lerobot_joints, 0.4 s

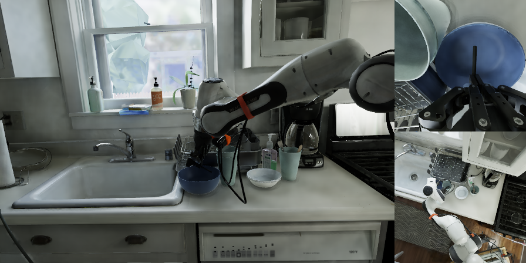R joints 14 58 4 -55 -15 133 -6, 840 227 104, 36 -2 -93, -47 86 -20, 5. Camera 55 666 439, 85 -47 -22, -49 -87 -4
{"j1.pos": 14.2, "j2.pos": 58.2, "j3.pos": 4.2, "j4.pos": -55.5, "j5.pos": -14.7, "j6.pos": 132.7, "j7.pos": -5.9, "grip.pos": 5}

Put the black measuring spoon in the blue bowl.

{"j1.pos": 14.8, "j2.pos": 64.5, "j3.pos": 3.4, "j4.pos": -53.6, "j5.pos": -15.1, "j6.pos": 137.4, "j7.pos": -4.7, "grip.pos": 0}
